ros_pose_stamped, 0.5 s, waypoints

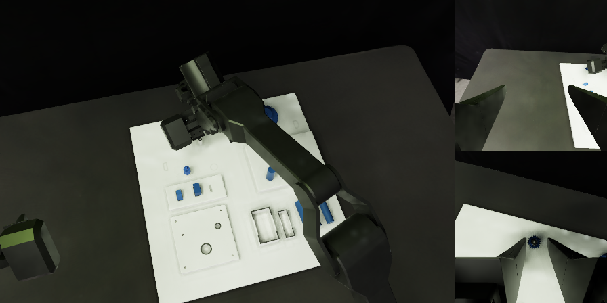R 576 -66 49, 51 13 -85, 24 -97 0, 28. L 347 252 281, 77 0 -64, 1 -100 1, 85. Camera 150 0 760, 43 -12 -90, -26 -97 1
right_pose: {position: {x: 0.5757, y: -0.0660, z: 0.0493}, orientation: {x: -0.954, y: -0.119, z: -0.273, w: 0.032}}
right_gripper: {position: 0.0284}
left_pose: {position: {x: 0.3468, y: 0.2517, z: 0.2814}, orientation: {x: 0.906, y: 0.009, z: 0.423, w: 0.003}}
left_gripper: {position: 0.0852}

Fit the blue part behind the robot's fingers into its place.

right_pose: {position: {x: 0.5648, y: -0.1743, z: 0.0586}, orientation: {x: -0.955, y: -0.110, z: -0.273, w: 0.025}}
right_gripper: {position: 0.0455}
